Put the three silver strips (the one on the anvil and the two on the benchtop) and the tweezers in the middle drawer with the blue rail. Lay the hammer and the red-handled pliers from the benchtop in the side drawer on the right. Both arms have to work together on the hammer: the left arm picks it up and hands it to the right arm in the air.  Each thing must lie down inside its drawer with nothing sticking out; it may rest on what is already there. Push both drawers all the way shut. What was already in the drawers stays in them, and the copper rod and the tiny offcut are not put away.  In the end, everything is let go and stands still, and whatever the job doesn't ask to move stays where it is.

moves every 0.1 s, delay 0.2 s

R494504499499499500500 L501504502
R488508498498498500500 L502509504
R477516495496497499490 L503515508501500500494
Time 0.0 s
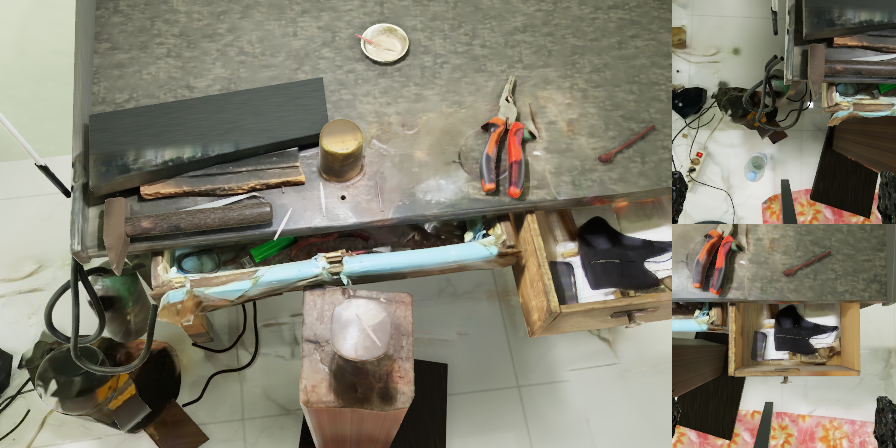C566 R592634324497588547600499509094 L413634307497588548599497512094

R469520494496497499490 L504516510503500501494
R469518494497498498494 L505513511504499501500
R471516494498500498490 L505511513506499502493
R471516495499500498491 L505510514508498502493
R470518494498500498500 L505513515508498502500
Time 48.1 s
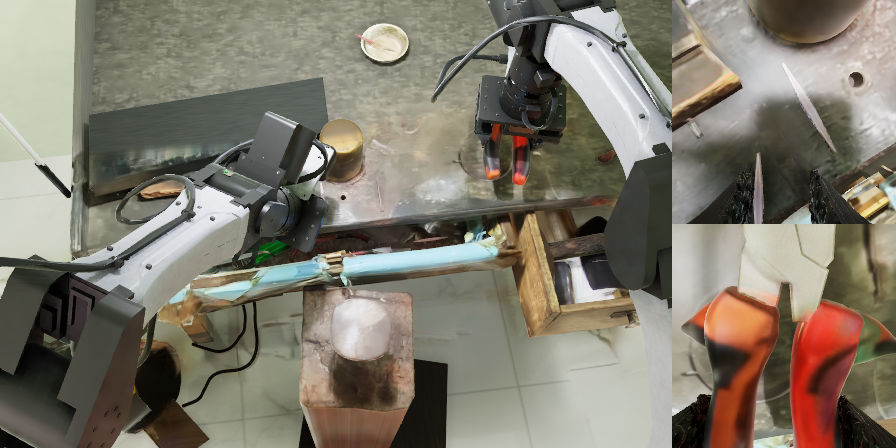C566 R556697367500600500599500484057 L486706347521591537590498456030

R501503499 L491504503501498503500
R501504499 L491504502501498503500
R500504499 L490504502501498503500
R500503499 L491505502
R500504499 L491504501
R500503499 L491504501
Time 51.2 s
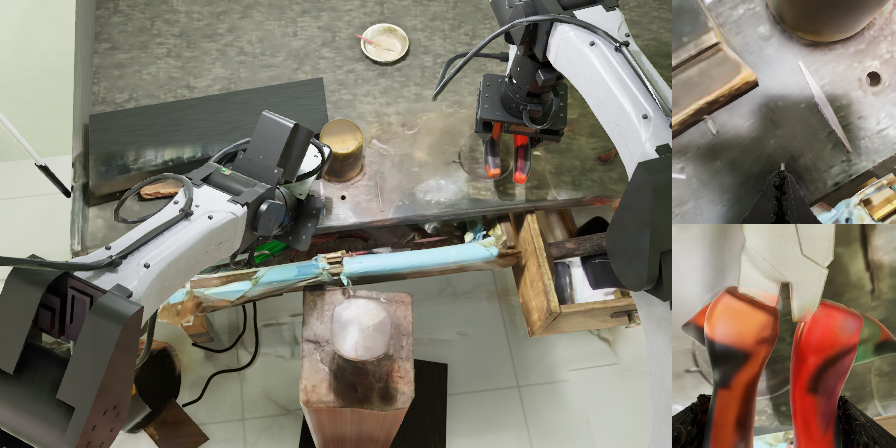C566 R556697367500600500599500484057 L485706347518591538590500457003

L499473502
L500474504
L501474506504500498498
L503476509506500497498
L504479512506500497498
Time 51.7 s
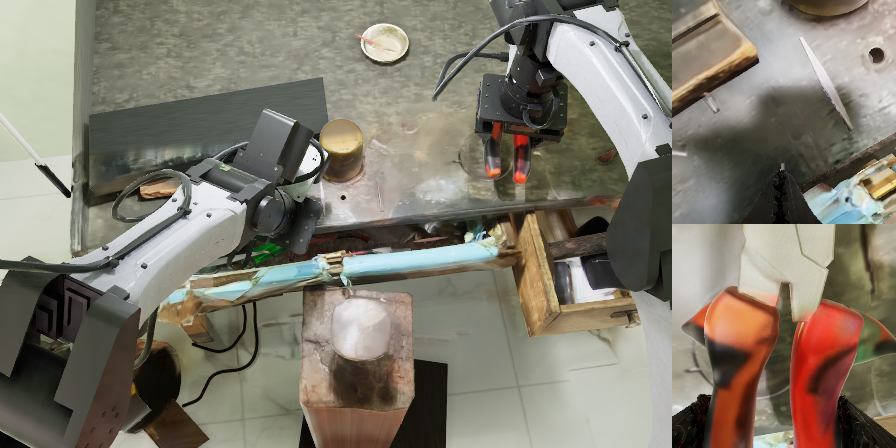C566 R556697367500600500599500484057 L483705344516593533590500457003

L504487510505500498498
L503495508503500499498
L500500504
L500501503
L500501503
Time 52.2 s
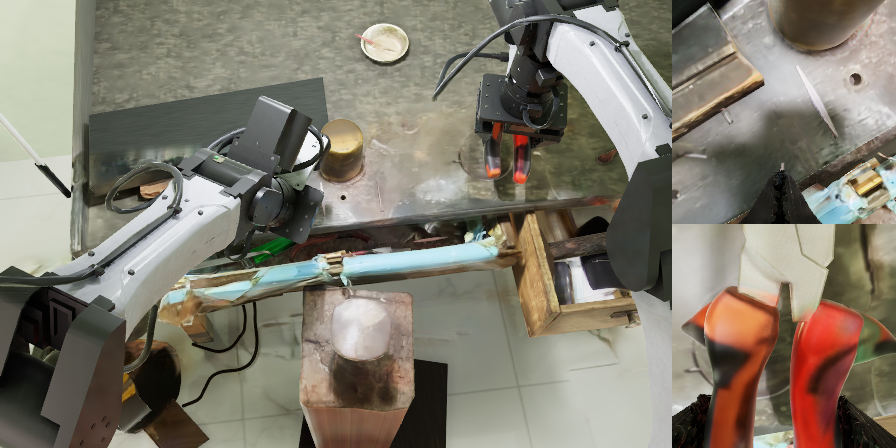C566 R556697367500600500599500484057 L484699346518591537590500457003

L500501503
L500501503
L500501503
L500501503
L500501502
L500501502
hold
L500502500
L500502500
L499502498501503501498
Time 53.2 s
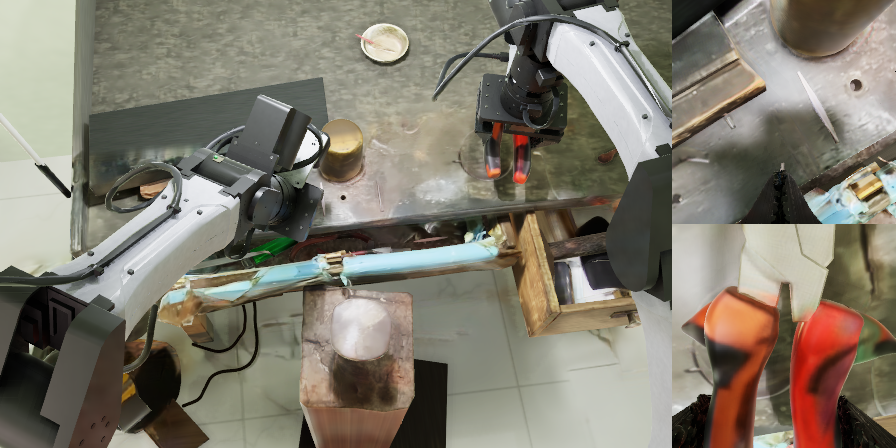C566 R556697367500600500599500484057 L484699347518591538591500458003

L499502496501505502498
L498501492503512504498
L495501487503517506498
L494500483504522507498
L495496484506525507498
L496493484507527506498
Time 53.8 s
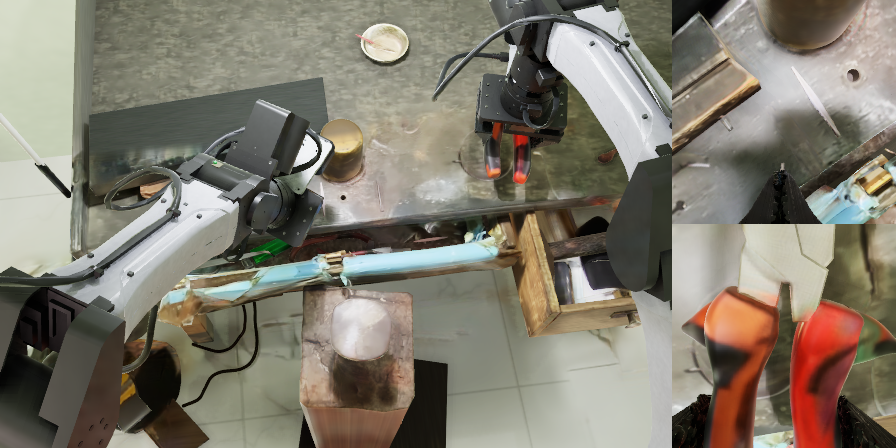C566 R556697367500600500599500484057 L483700345518591538584506446003

L498494484507528506498
L498495483507528506498
L499497483506528506498
L499498483506529506498
L499498484506529506498
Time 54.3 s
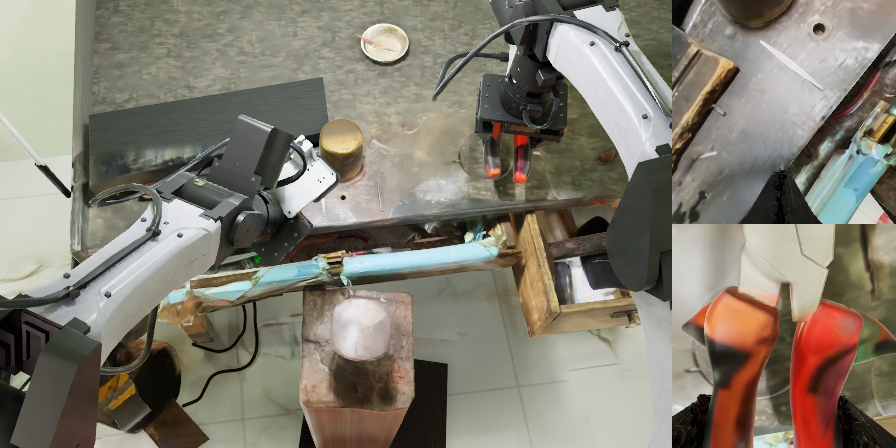C566 R556697367500600500599500484057 L482699342522589539565517426003

L498499482506529506498
L498499479506529506498
L499502480506529506498
L500504482506529506498
R501499499500502500490 L500518489504523505498
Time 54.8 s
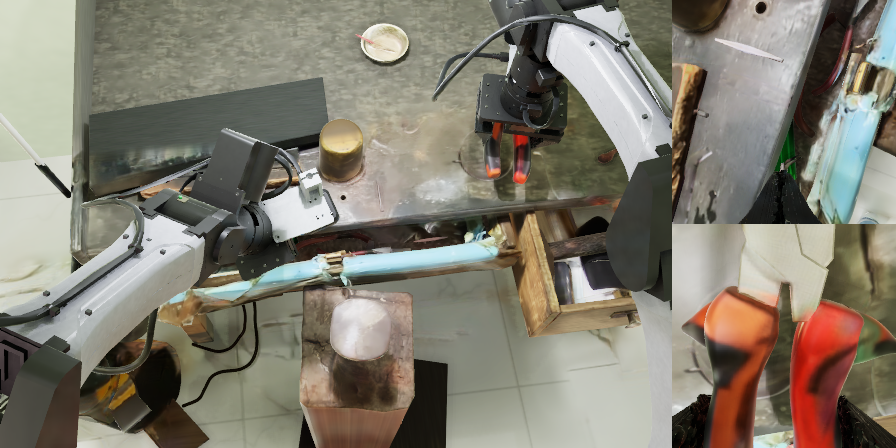C566 R556697367500600500599500484057 L480698337526589538536528411003

R503499498500503499490 L499531495503518503498
R504497497500504499490 L500542501501512501498
R504495497500505500490 L500553505498508500498
R503492499501505500490 L501550501496505500498
R507490495501508500490 L501548501496504499498
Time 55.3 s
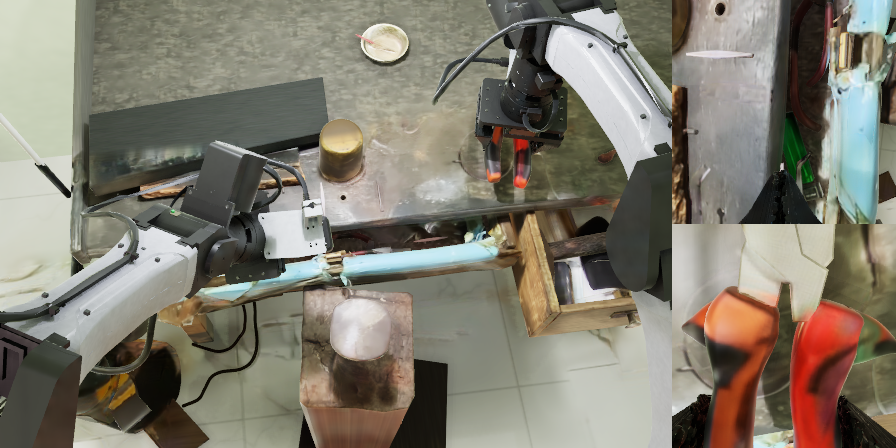C566 R556698366500600498599500483057 L479704338529587539514537408003

R512488490501511500490 L502545502497503499498
R516486486501513500490 L503536499497502498498
R518478488504515500490 L502526496497502499498
R515474494506516501490 L502513495498502498498
R512475497506516500490 L502510495498501498498
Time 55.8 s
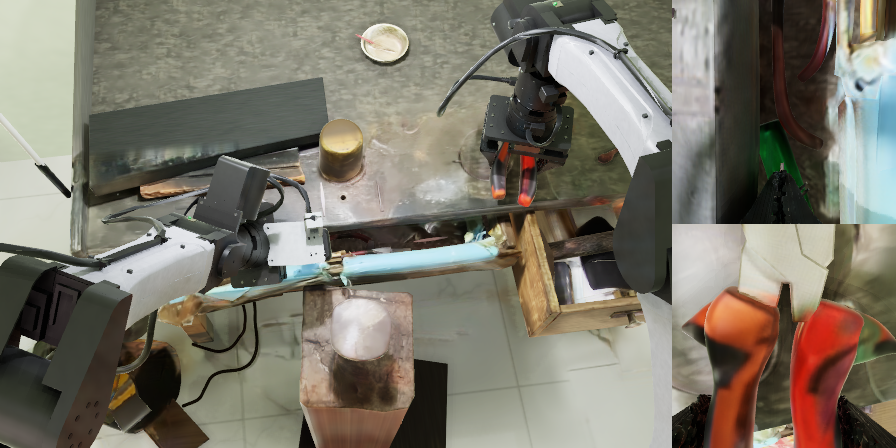C566 R560701359502600492596496473057 L478718341529588537511535407003

R510479497505516500490 L502510495498501498514
R510484495504516500490 L502510495498501498509
R511485492503517500490 L502509496498501499506
R512483493503517500490 L501506501
R513482493504517500490 L500496497
